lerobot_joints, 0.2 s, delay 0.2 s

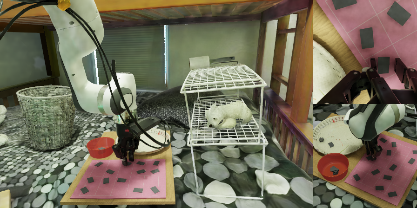R joints -4 32 21 -126 -25 154 -79, 503 176 35, -3 -1 -100, -91 -42 3, 35. Camera 225 -512 488, 50 82 -29, 85 -53 -4
{"j1.pos": -4.3, "j2.pos": 32.0, "j3.pos": 21.0, "j4.pos": -126.1, "j5.pos": -25.2, "j6.pos": 154.2, "j7.pos": -78.6, "grip.pos": 40}

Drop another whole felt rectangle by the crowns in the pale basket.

{"j1.pos": -3.6, "j2.pos": 31.8, "j3.pos": 20.2, "j4.pos": -127.6, "j5.pos": -26.9, "j6.pos": 157.0, "j7.pos": -77.7, "grip.pos": 41}
